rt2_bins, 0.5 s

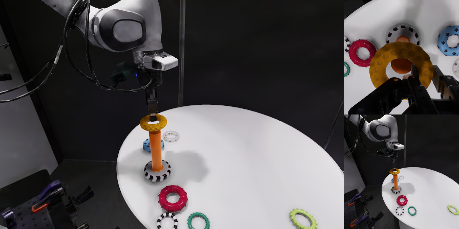R 516 -55 235, 1 -1 -100, 58 81 0, 25. Camera 188 -487 535, 61 63 -48, 71 -70 -1

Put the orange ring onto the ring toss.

0 128 129 119 128 128 128 254
